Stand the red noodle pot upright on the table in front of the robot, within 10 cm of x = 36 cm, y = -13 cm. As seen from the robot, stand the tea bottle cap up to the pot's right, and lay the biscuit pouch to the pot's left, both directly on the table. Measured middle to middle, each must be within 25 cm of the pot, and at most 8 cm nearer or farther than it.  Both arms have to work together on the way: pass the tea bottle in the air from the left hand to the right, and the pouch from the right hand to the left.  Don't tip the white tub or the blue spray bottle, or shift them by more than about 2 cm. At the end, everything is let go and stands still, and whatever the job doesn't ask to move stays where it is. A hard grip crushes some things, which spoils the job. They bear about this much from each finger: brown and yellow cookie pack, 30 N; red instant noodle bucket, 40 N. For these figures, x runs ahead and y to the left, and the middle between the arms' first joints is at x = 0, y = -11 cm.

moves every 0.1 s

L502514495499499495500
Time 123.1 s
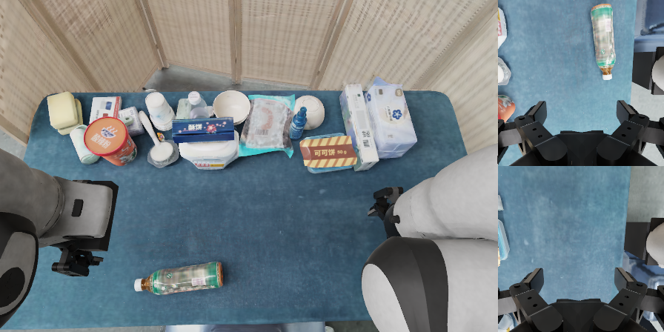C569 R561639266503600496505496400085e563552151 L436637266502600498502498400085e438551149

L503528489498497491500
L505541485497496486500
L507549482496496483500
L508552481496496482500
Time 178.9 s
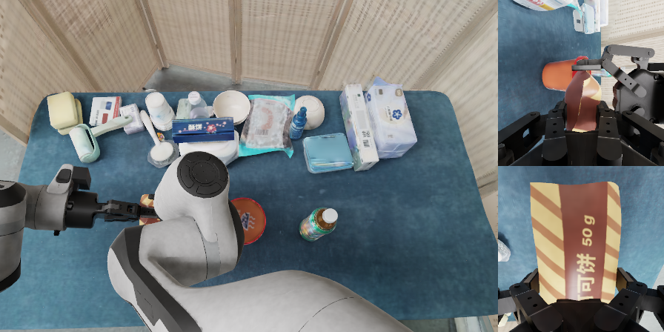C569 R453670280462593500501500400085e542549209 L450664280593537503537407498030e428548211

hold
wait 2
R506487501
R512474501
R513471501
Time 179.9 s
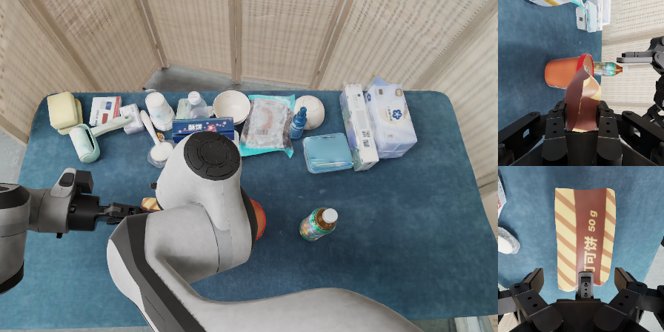C569 R457657282462592499503500400085e548546202 L450668279593536502536407501030e428550215

R522460496 L499554504500500500500
R520467495 L498549507
R516477495 L498552508
R511488495500503500500 L498554509501500501500
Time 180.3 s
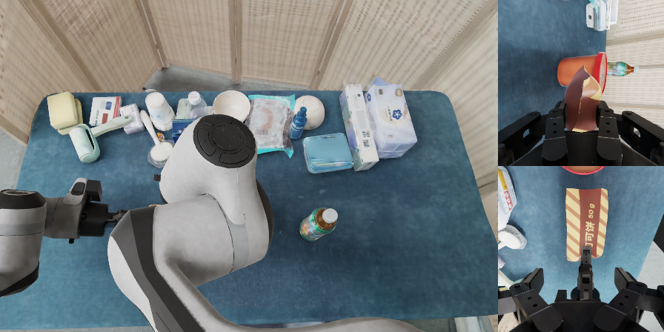C569 R461648282461592499504500400085e552545197 L449679278594535502535406503030e427555225

R507497495500503499500 L499544509
R506502495499503499500 L499542508
R506502495 L499540508
R506501496 L498535508
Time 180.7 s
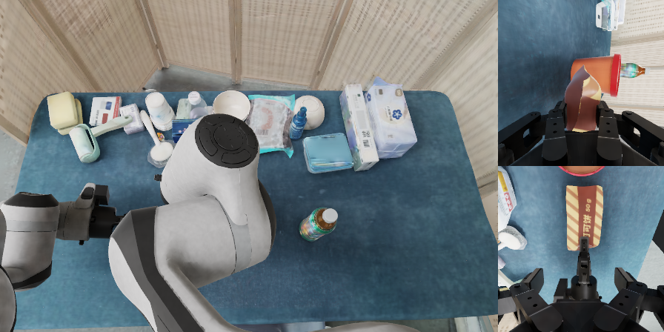C569 R461648281462592499503500400085e552545196 L449689278594535502535406504030e427561233

R505500497 L499531508503501501500
R504499497 L499523507503501501500
R503498498 L499517507
R502497499 L502513507503500508540
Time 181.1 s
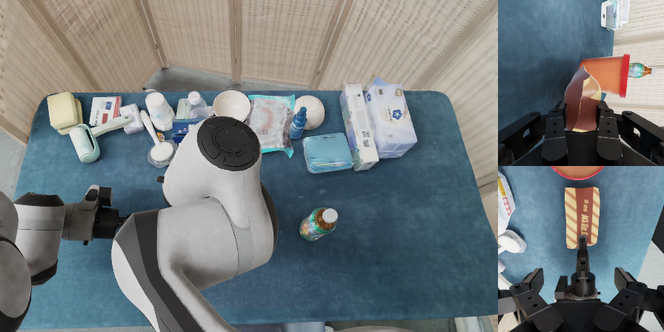C569 R463648281462593499501499400085e553544195 L449694278594535502535406503031e427564237

R500498499 L506510507503500515540
L508510506503500521540
L513506504502500524540
R499501500 L511503502501500525529
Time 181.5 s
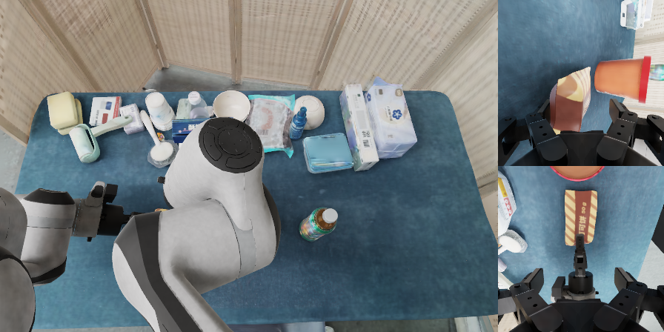C569 R463647281462593499501500400085e553544194 L449698280586551501551414501075e430561234

R498501500 L507502500501499524516
R498501501 L495502499501499524500
R498501501 L486504497501499524500
R498501501 L471502496500499518500
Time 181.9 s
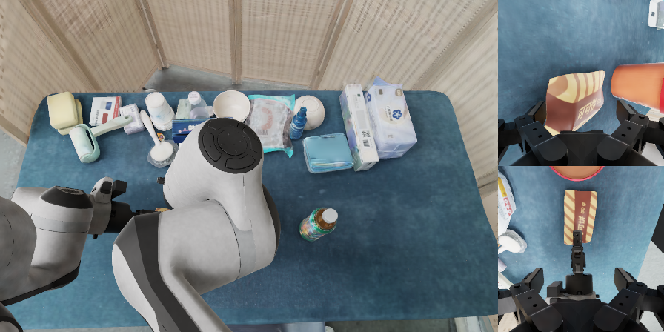C569 R463647280462593499501500400085e553544194 L448699281573569503569427502085e435555226

L461498495500501512500
L456487495499501507500
R499501502 L456481497499501505500
R499501502 L465477499499501503500
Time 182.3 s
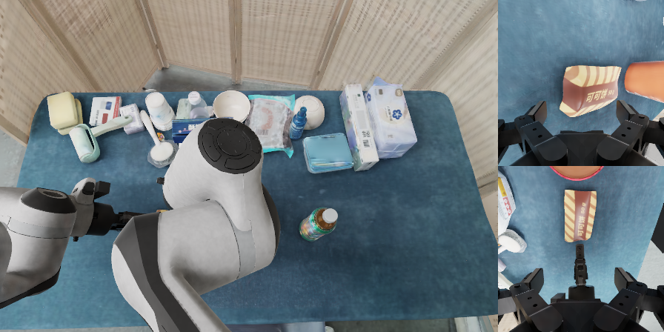C569 R463647280462593499501500400085e553544194 L437697279568574503573432503085e433553222

R499501502 L476473501
L483474501
L488477500
L491481500
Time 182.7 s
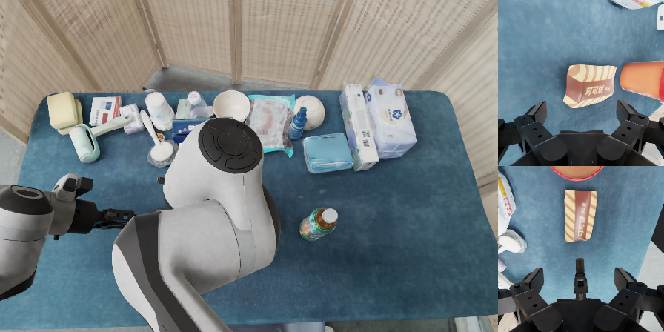C569 R463647280462593499501500400085e553544194 L431690280568573504573432503085e431550216

L492485500
L492487499
L492488499
L492488499
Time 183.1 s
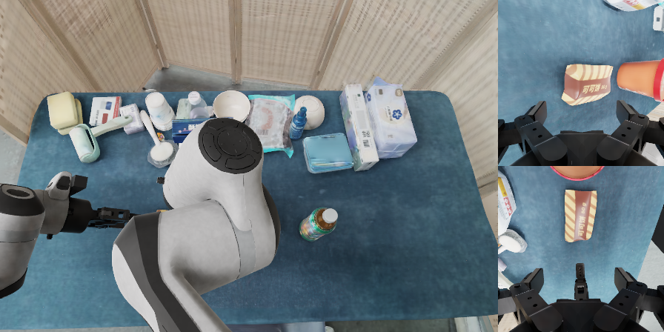C569 R463647280462592499501500400085e553544194 L430687280568573503573432503085e430549214

L492488499
L493490499
L494492499
L495494499
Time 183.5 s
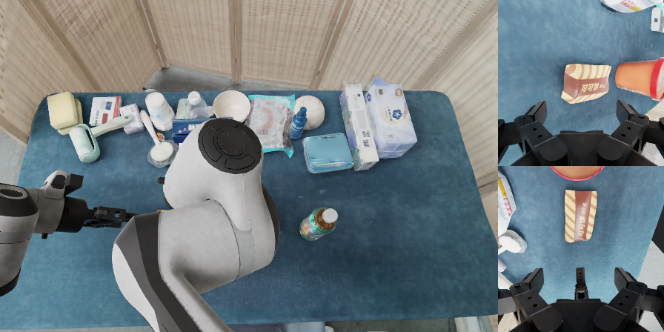C569 R463648281462593499501500400085e553544195 L429685280568573504573432503085e430549212

L496496499
L497497499499502502500
L497497499499502502500
L497497500
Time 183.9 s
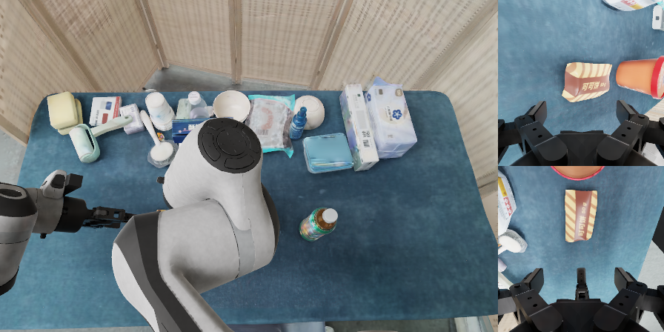C569 R463647281462592499501500400085e553544195 L428685279567574502574433503085e430549212

L498497501
L499498501
hold
hold
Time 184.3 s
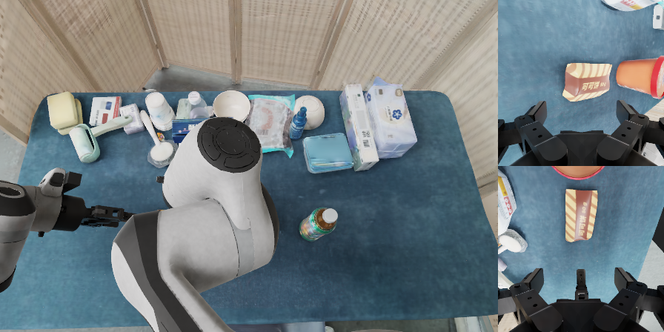C569 R462647281462592499501500400085e553544195 L428684280567574502574433502085e430548211

hold
hold
hold
hold
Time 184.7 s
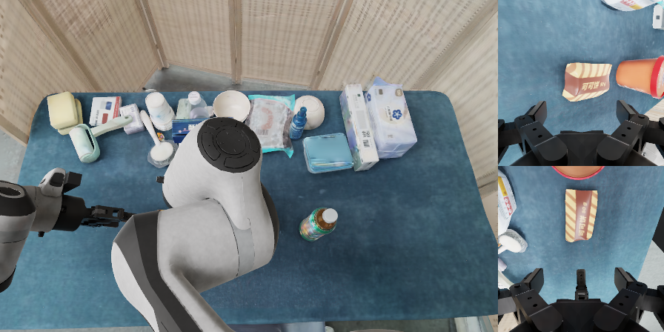C569 R462647281462592499501500400085e553544195 L428684280567574502574433502085e430548211

hold
hold
hold
hold
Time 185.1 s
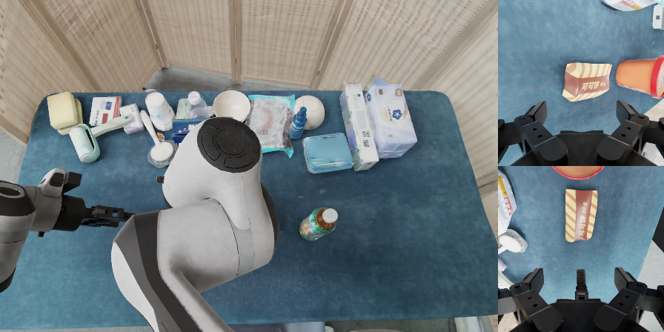C569 R462647281462592499501500400085e553544195 L428684280567574502574433502085e430548211

hold
hold
hold
hold
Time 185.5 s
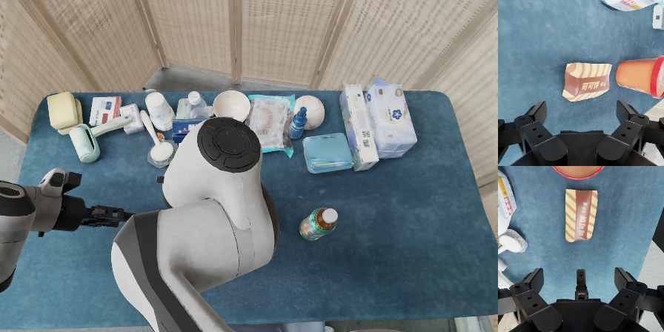C569 R462647281462592499501500400085e553544195 L428684280567574502574433502085e430548211

done
